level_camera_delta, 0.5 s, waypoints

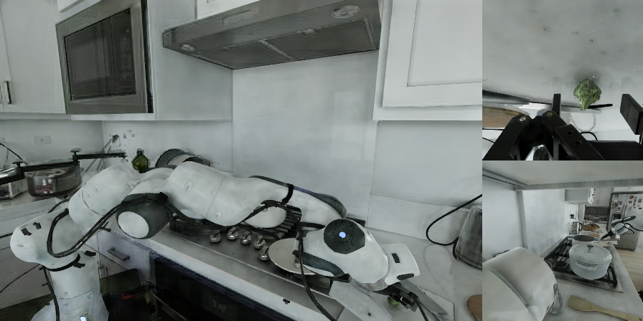R 401 450 542, 60 70 38, -52 -2 86, 62. Camera 477, 0 17 99, 100 0 0

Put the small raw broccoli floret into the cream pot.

R501507498497501502501
